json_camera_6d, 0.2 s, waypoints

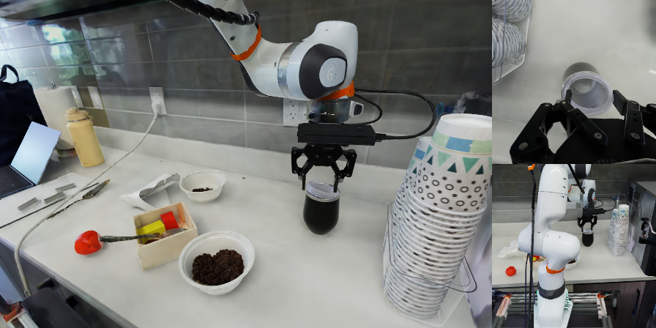R 177 57 584, 3 91 41, -98 -6 20, 65. Camera 425, -4 -91 -41
{"arm": {"position": [0.177, 0.057, 0.584], "rotation": [-0.206, 0.403, -0.892, -0.978, -0.057, 0.200], "gripper": 0.065}}

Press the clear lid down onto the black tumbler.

{"arm": {"position": [0.180, 0.062, 0.589], "rotation": [-0.203, 0.418, -0.885, -0.978, -0.047, 0.202], "gripper": 0.065}}
